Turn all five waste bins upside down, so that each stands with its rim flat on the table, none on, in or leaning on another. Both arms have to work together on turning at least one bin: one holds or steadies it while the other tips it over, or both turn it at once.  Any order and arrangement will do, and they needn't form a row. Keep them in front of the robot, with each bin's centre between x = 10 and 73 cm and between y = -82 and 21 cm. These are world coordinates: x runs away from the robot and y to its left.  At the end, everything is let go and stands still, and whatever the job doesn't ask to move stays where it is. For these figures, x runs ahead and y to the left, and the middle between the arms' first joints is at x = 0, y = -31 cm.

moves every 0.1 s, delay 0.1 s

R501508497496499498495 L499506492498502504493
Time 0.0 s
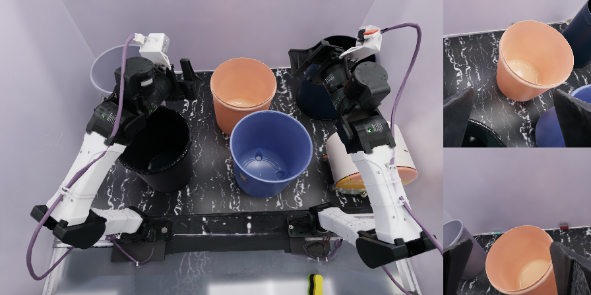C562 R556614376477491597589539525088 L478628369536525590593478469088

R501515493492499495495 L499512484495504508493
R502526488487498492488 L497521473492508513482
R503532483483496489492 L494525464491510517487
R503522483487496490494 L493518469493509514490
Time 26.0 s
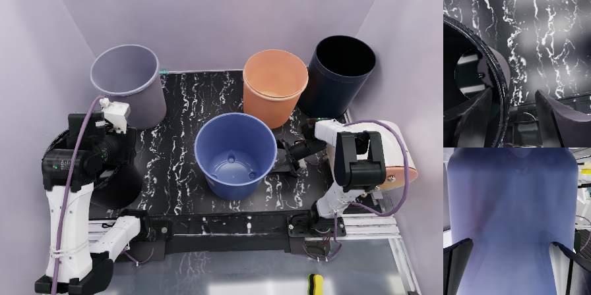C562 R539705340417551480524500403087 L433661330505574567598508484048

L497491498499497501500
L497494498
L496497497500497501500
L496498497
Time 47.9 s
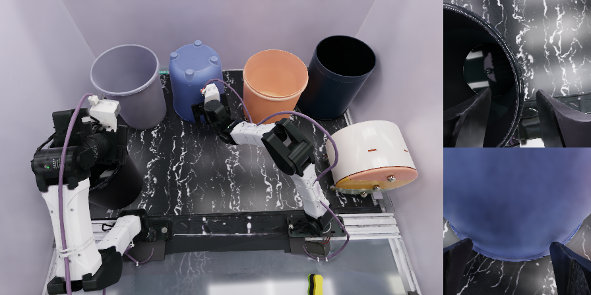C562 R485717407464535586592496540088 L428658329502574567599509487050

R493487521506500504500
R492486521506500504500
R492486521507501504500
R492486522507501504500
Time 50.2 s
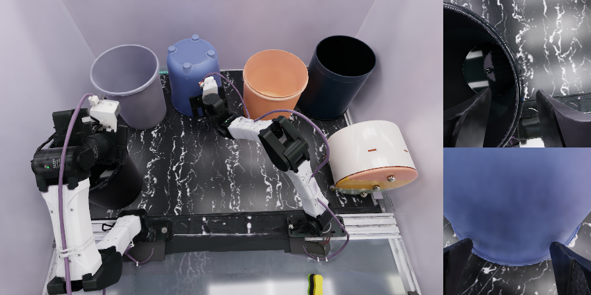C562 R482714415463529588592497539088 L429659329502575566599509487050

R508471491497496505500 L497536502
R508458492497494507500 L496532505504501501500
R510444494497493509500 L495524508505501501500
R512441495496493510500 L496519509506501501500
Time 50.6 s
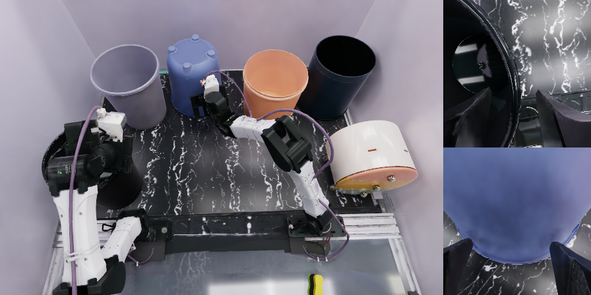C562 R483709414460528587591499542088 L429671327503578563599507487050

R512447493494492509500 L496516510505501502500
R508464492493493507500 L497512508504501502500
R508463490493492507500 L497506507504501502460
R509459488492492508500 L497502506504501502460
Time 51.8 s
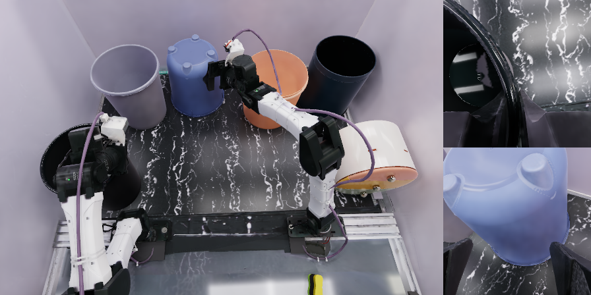C562 R495674416445525579583522551088 L428675329504574567599508486011

R521457475490494509500 L497504501
R518463478492495508500 L497504501
R521461476492496509500 L497503501
R521464472490496509500 L497504501
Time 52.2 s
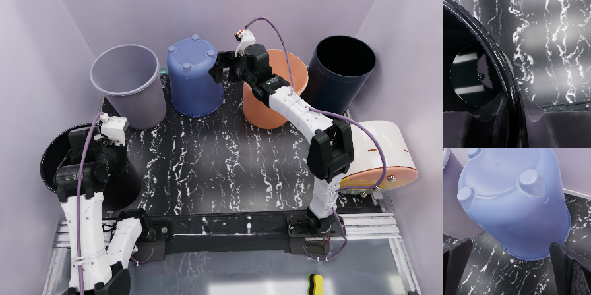C562 R501664414441525577580530552088 L428675329503574567599508486011

R524464469488495510500 L498504501
R520469474490496508500 L498504501
R528465468486498511500 L494490505502500504490
R535463461482498513500 L490477509506500507490
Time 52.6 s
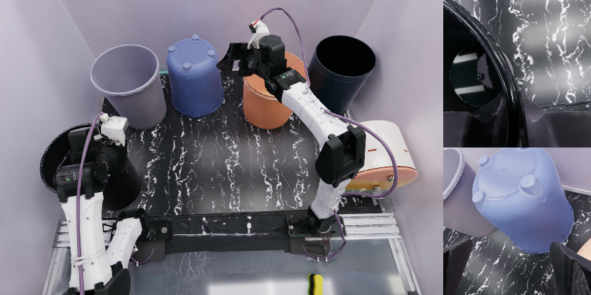C562 R508655410439525575577539550088 L428675329503574568599508486011

R540468456477500515500 L500467512506501507490
R542470454476502516500 L510458516506501506490
R527480459479501513500 L511459514507500505490
R518493460477501513500 L520469514507498503490
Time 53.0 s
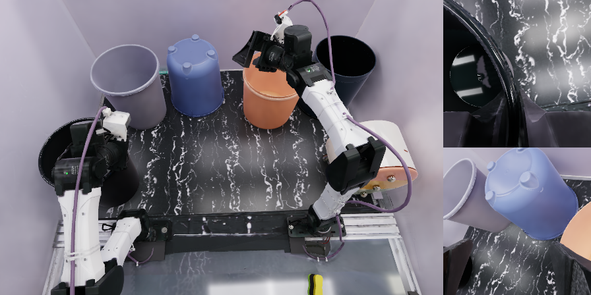C562 R521645404438528574573554541088 L431670332505574567597511481011

R516503462475502512500 L523481512505494501490
R514508468477502510500 L517485510504492502490
R515508469478504509500 L522484514505492500490
R512509469479504509500 L522482516507490500490
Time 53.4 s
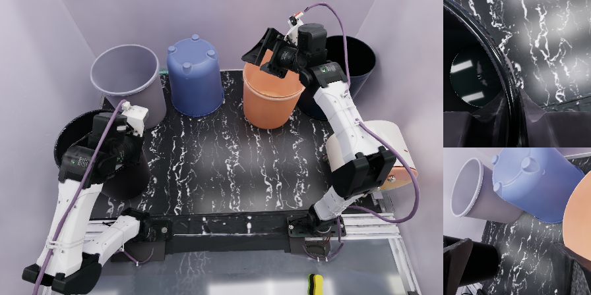C562 R527643397438534571569567528088 L441669334509575565596511474011

R511511468478504510500 L527480518508491501490
R511515468477504510500 L535479519508493500490
R511519468476505509500 L535479521509491499490
R509522469476504509500 L535479520510491499490
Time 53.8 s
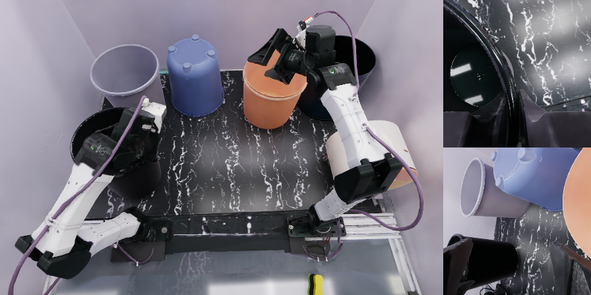C562 R530643393440538570565575515088 L453670336509577563595512472011

R506521473480503507500 L523479517510491499490
R505521473480503507500 L524479515510492499490
R505521472479504507500 L526477514510493498490
R505522469478504508500 L532477514510494499490
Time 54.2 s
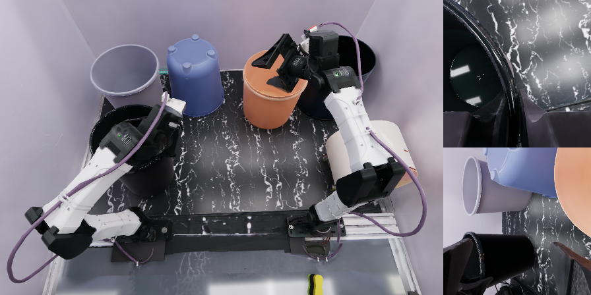C562 R533646389441545567561579501088 L464670340508577563595512473011

R505519472480503507500 L526480512508495500490
R504520471480503507500 L527481512508494499490
R503521471479503508500 L527480511508494500490
R503525468477504508500 L533479510509495500490
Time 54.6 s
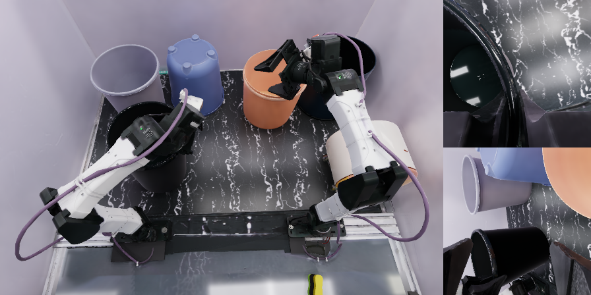C562 R534649385441550564557582489088 L476670342510577563595511471011

R503521471480503507500 L525481508508496501490
R502521470480503507500 L524483506507496501490
R501521470479503507500 L525482506507495501490
R502525467477504508500 L532480506508496501490
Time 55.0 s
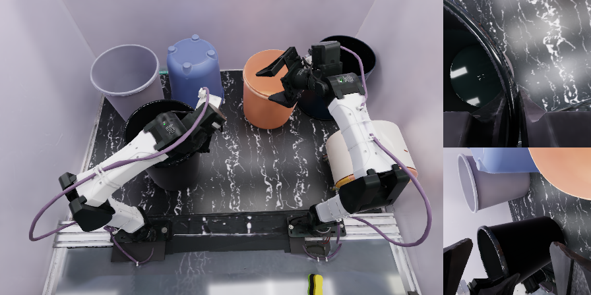C562 R535652381442555560552582476088 L488670343512576564595511470011

R501521471480503507500 L523483504507496502490
R501522470479503507500 L522485501506497502490
R500522469479503508500 L521484501506496502490
R500525467477504508500 L528482502507496502490
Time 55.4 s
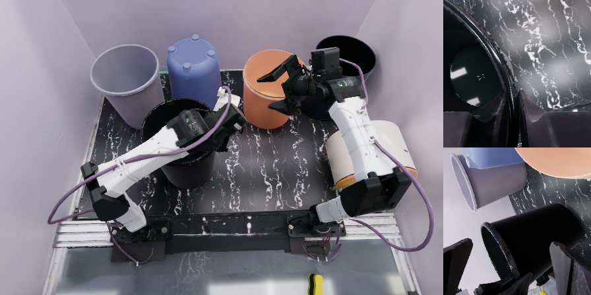C562 R536656377441559555547580464088 L501669344514576564594510468011

R500522469479503507500 L520484502507496503490
R499521470479503507500 L521490498506497503490
R498522469478503508500 L519492497506497504490
R498527466475503509500 L524492498506497504490
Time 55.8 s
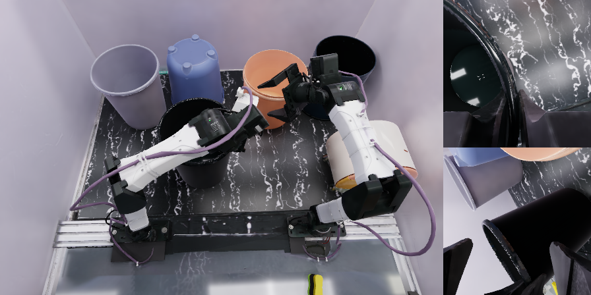C562 R536660372440563549542577452088 L513669343516575564594509466011

R499522470478503507500 L515491500507496504490
R498525468476503509500 L507504498504496503490
R496528466473504510500 L498514496502495503490
R495536462468504512500 L494515497502495502490
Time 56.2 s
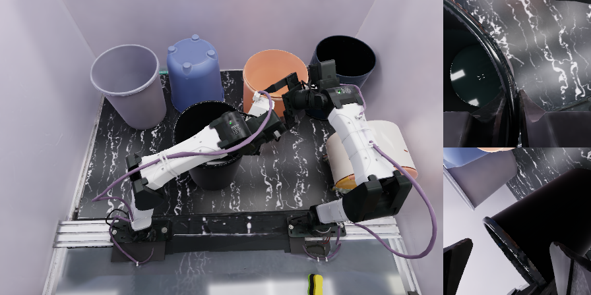C562 R536665368439567542537571440088 L523673342516576563593509465011

R493538462465504513500 L495512498502496500490
R492538465465504514500 L493508500501496501490
R490538467464504514500 L495508502501496502490
R489541471464503515500 L497508502500496503538
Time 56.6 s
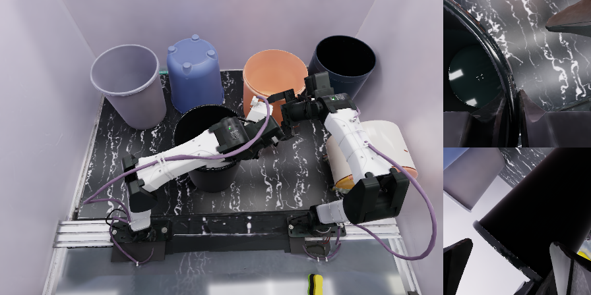C562 R534675362434570529528558424088 L522675341518575564593508465011

R487544475463502515500 L497508502500496503538
R486549479463501516500 L496508502500496503534
R485549482464501516500 L496505502501496502500
R484547483467501516500 L497488503505496500500
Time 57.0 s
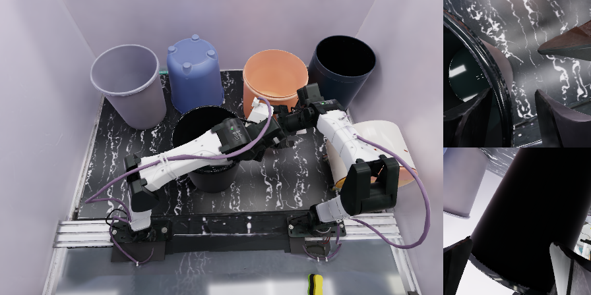C562 R532687358428569511522537410088 L523677341516576563593509465048

R485541484471500516500 L498474505509497499500
R486534485474500515500 L500466505511498498500
R489521485480500512500 L500468503510500497500
R491515484482500510500 L498471500509500499500
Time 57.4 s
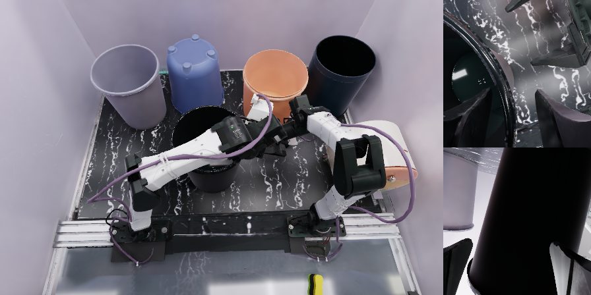C562 R529700358422562498518520404088 L523673343515571568595509469048

R492510483484499509500 L498474498508501500500
R493511482484499508500 L499471497508502499500
R494513480483499507500 L498473498508502499500
R494512479484499506500 L497478498507502501500
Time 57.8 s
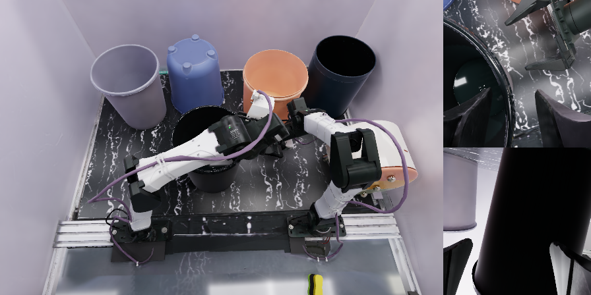C562 R528703359419558496517517403088 L524667344517566573595508471048

R494510479484499506500 L497479498506502501500
R494509479484499506500 L497477497506502500500
R494510479483499506500 L497477497506502500500
R494509478484499505500 L497481497506502501500
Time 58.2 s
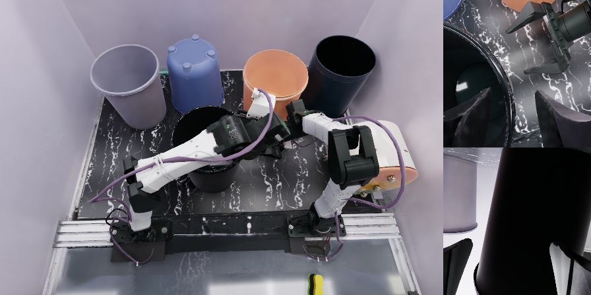C562 R527706360418557495517515403088 L524664344517563576595509471048

R495507478484499505500 L496483497505502501500
R496505478485499504500 L496485497504502501500
R496504478485499504500 L497486497503502501500
R496504478485499504500 L497487496503502500500
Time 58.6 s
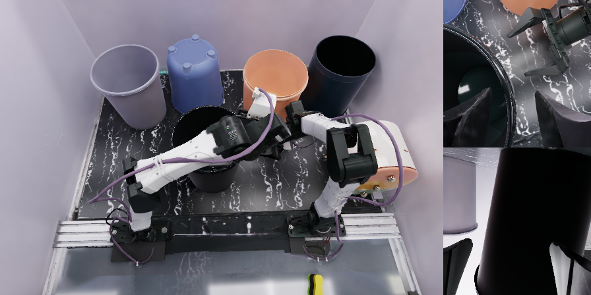C562 R527707360417556494517514402088 L524663344517562577595510471048

R496504478486499504500 L497487496503502500500
R497503481487499503500 L497488496502502501500
R498501486490500502500 L497488496
R499499492493500501500 L496490498
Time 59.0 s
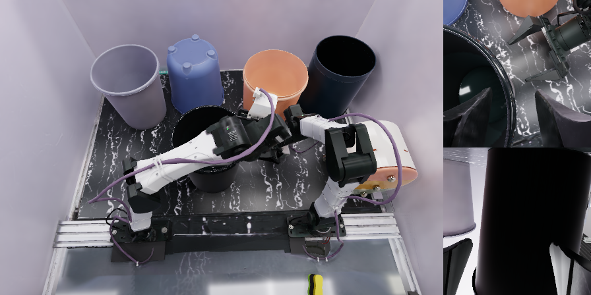C562 R526708356416553489518507402088 L524661344518561578595510470048

R500499496496500501500 L496496499
L497501499
L498501499
hold
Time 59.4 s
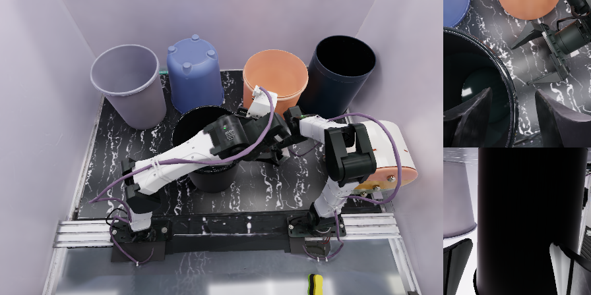C562 R526707354415551486517502402088 L523659344518560578595511470048

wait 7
R505489495503502498500 L489495504497498496500
R511478489504503497500 L477491507494495493500
R504478484503501497500 L465486510491493489507
R496482480502499497500 L457484513488490486507
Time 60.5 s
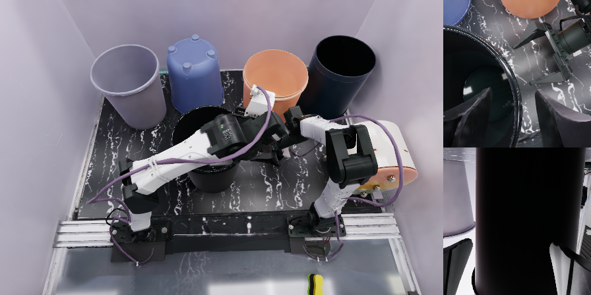C562 R526705353415551487517503402088 L521658344518561577595509471049

R489494481499498496500 L457486512487490486505
R483509483496497497500 L460491509485491486500
R479515489496497498500 L463497507484492487500
R479516496498497499500 L466500506484493487500
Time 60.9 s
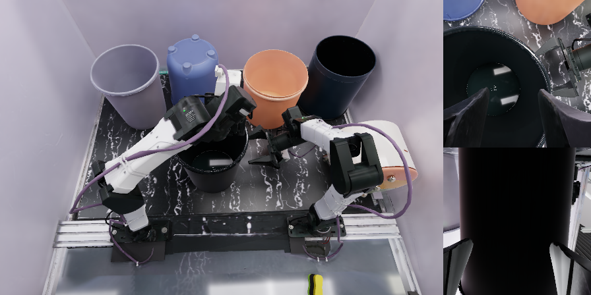C562 R523702347416551483521502402088 L506650349518564575598494482055

R485513501 L464501505484492486508
R492510502 L464500504483492485508
R498504503 L468501503484493486506
R500502502 L467502503484492485505
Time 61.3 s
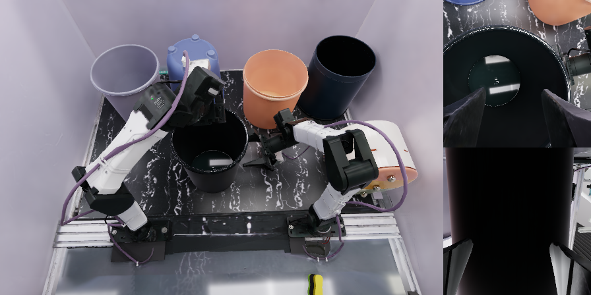C562 R519705347416551480524500403088 L492648353518570569598480495062

R500503501 L468503502484492484505
R500503500 L473504500485493485500
R500503499 L472506500485492484500
R500502499 L472508500484491483500
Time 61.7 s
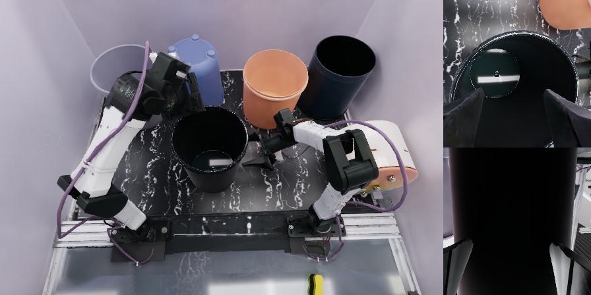C562 R518705347416551481523500403088 L479647356519574564594468509067

L480510499485493485500
L478511500485492484508
L479513499484492482508
L475518499481489480509
